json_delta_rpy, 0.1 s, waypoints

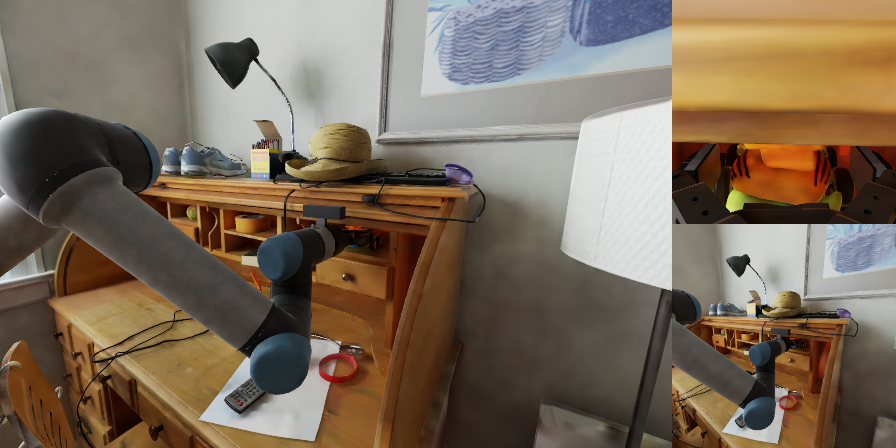R 736 -427 296, 100 3 -2, 3 -100 1, 80. Camera 124 -753 444, 83 52 -18, 53 -85 1

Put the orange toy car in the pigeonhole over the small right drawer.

{"arm": {"position": {"x": -115.3, "y": 3.3, "z": 8.0}, "rotation": {"roll": 0.0, "pitch": 0.0, "yaw": -0.5}}}
